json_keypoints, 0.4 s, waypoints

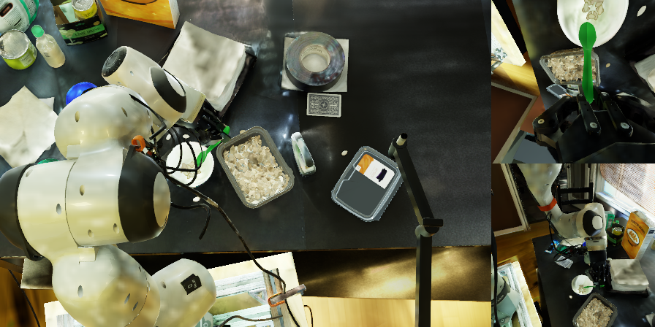R 393 -200 160, -25 -52 -81, 96 -2 -28, 22. Camera -74 -152 1450, 29 -6 -96, -22 -98 0
{"arm": {"points": [423.0, -136.9, 257.6, 372.5, -199.5, 166.0, 413.2, -200.3, 154.0]}}

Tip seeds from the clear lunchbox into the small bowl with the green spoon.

{"arm": {"points": [423.4, -138.1, 256.2, 382.8, -201.6, 162.2, 402.9, -202.0, 156.2]}}
